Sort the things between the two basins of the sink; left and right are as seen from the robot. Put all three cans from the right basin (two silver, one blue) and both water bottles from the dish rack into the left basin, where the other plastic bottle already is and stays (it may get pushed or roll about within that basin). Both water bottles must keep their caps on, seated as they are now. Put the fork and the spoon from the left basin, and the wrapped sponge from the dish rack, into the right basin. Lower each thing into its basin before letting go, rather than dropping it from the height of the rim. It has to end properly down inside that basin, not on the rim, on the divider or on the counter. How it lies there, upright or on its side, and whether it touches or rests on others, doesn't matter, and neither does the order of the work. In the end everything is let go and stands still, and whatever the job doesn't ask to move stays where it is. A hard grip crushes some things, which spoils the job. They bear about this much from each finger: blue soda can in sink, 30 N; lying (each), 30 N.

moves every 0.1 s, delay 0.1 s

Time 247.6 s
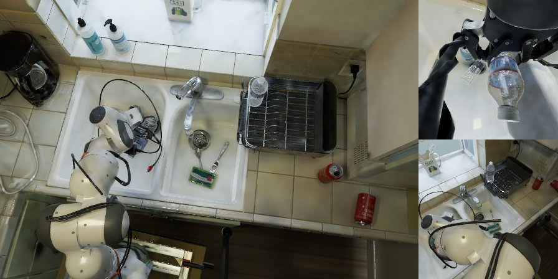C573 R426836357526596508407523527064e422701259

R488554487502502503500
R490554486502502503500
R490554486501502503500
R491554487501502503500
R491552489501502503500e497521530
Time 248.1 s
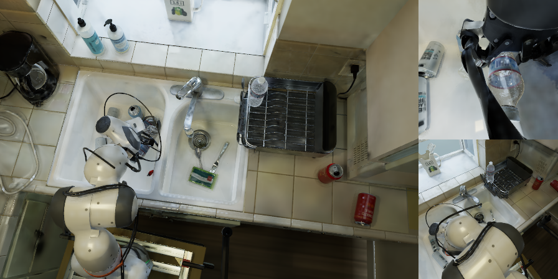C573 R425855355526596509408522531064e425708270

R491538492501501503500e495516522
R491534494501501503500
R491529495502500503500
R492527495502500503500
R492524493501499503500
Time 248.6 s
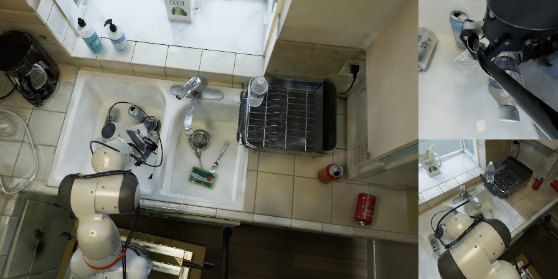C573 R426867354526596509408521534064e425714279

R491521493
R491518494
R490515494
R490514494
R490513494501499503500
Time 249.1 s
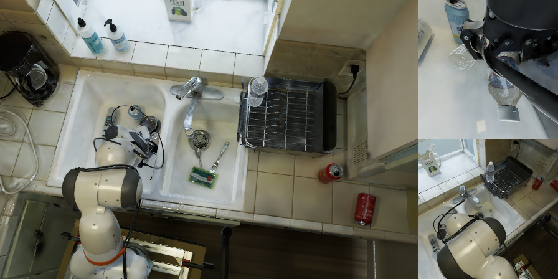C573 R426873354526596508409521534064e425718283

R490512493501499503500
R491512493501499503500
R490509493501499503500
R490506493501499503500
R489504493501499503500
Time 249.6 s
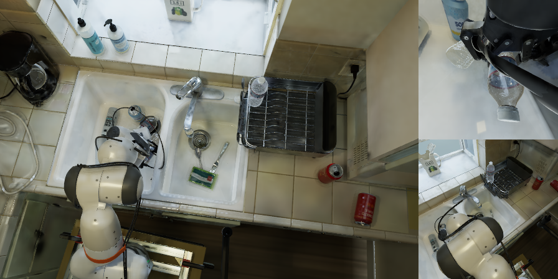C573 R426876354526596508409521535064e425720285

R490502492501499503500
R490502492501499503500
R491501491
R494500491
R497499492
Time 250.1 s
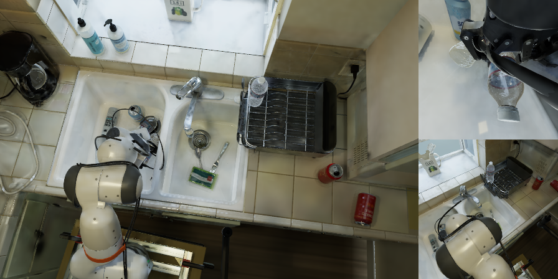C573 R424878353523597509408519534064e424721286

R499498495
R501497498
R501496499
R501496500
R501496500
R501497500
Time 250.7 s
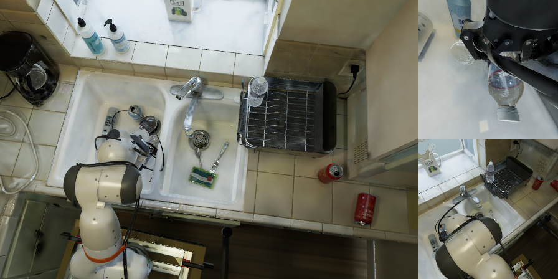C573 R424878352523597509408518534064e424720285

R501498499
hold
hold
hold
hold
